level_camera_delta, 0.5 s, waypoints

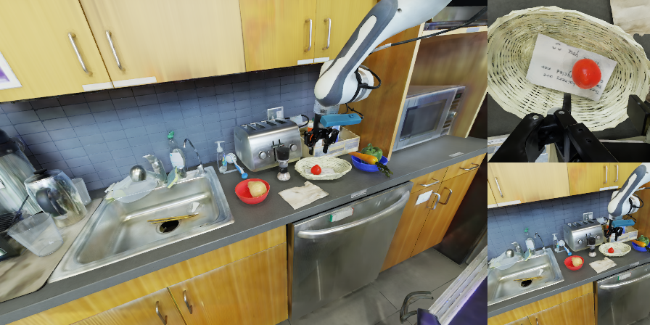R 283 327 713, -8 99 7, -98 -7 -17, 60. Camera 451, -5 43 90, 99 12 0

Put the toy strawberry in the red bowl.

R511495501496502505501
